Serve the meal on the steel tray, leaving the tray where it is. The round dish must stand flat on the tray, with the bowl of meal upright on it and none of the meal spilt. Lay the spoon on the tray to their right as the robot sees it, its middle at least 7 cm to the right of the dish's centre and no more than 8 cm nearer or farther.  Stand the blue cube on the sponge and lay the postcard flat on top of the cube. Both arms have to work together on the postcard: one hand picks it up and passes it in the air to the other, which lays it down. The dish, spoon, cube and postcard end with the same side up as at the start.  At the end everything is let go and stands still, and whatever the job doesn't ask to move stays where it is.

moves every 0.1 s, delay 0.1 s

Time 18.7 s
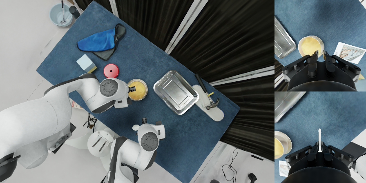C587 R508739213500600500510500400007e479590144 L483734265515599502402515486019e401594226

R500502502
R501501503
R501500503
R501499503
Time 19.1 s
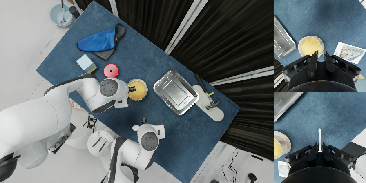C587 R508739213500600500509500400007e479590144 L483734265515599502402515486019e401594226

R501499504
R501499503
R501500503
R511500508500497500493
R523501514500494500493
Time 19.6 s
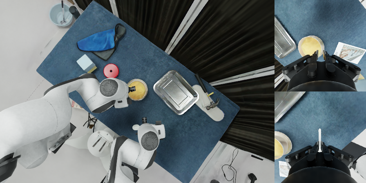C587 R509739214500600500510500400007e480590145 L483734265515599502402515486019e401594226

R543501526500488500493
R559502534499482500493
R571503539498478500493
R576505542497477501493
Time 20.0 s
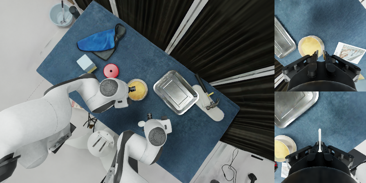C587 R522737222502600503521502402007e484592152 L483734265515599502402515486019e401594226

R577506544497476501493
R576506546497475502493
R575506547497475502493
R573506548498475503493
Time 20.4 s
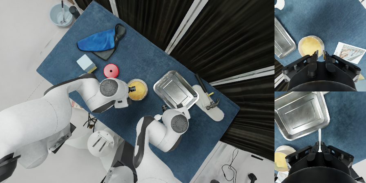C587 R545737234503600501542500409007e494597163 L483734265515599502402515486019e401594226

R571507548498475503493
R569508549498476504493
R553518542499480504493
R539527535499484505493
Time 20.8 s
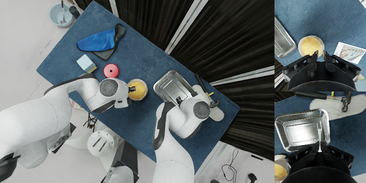C587 R567738246504600500560498420007e504605173 L483734265515599502402516486019e401594226

R519534523500489505493
R506537514500493505493
R497530508500495504493
R495522506501496503493
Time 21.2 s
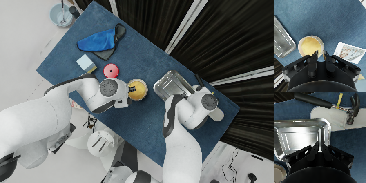C587 R573750249502600498565497424007e511614180 L483734265515599502402516486019e401594226

R496511506502497503493
R497503506503497502493
R498499506503497502493
R498499506503497502493
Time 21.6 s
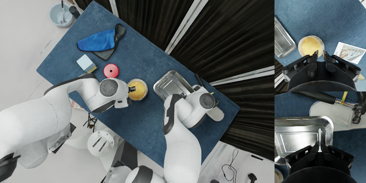C587 R572752249502600498566497425007e512616181 L483734265515599502402516486019e401594226

R496499504502497502514
R494499501502497502514
R494499501502498502514
R495499501502498502506
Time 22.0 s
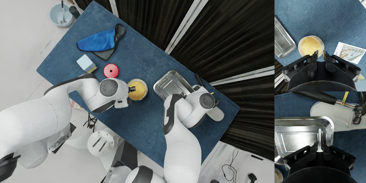C587 R572752250502600498567497425021e512616181 L483734265515599502402516486019e401594226

R495499500502499502500
R495499500502499502500
R495499500502499502500
R495499500502498502500
R496499500
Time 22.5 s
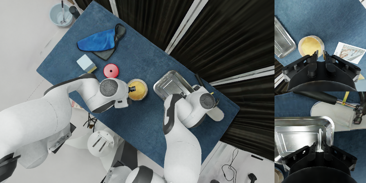C587 R572752250501600499567499426021e512616181 L483734265515599502402516486019e401594226

R497499499
R497499498
R498499498
R498498498
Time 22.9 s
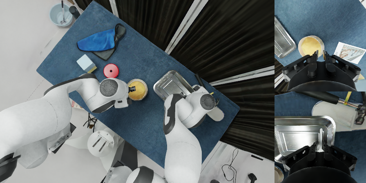C587 R571752250500600500568500426021e512615181 L483734265515599502402516486019e401594226

R499497499
R499497499
R499497499
R499498499
hold
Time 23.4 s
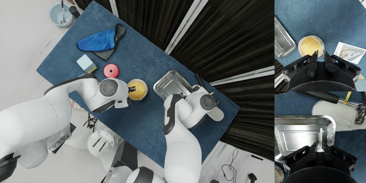C587 R571752250500600500568500427021e512615181 L483734265515599502402516486019e401594226

hold
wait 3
R501487501 L501507498
R501474501 L502514496
R501458501 L502518496
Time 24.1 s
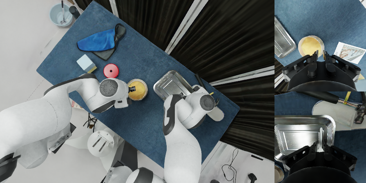C587 R571750250500600501568500427021e511613179 L483735265516599503402516486019e402594226

R499446499 L503521497
R498450497 L504520497
R498457496 L505519498
R497475495 L505514498
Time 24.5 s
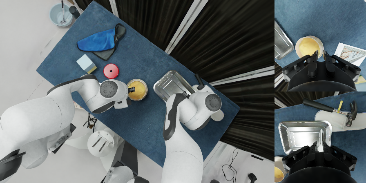C587 R572734252501600502568501427021e508608175 L482740264516599503402516486019e404595228

R497489494 L505510499
R497499494 L505506500
R498503494 L505504500
R499502495 L505504500500499500481
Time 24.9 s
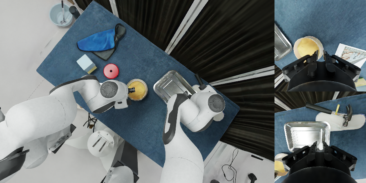C587 R571732251500600502568501427021e506606173 L482741264515599503402516486019e405596228

R500501497 L505504500500499500481
R501500498 L505504500500500500484
L504504501500500500494
R502499500 L503504501
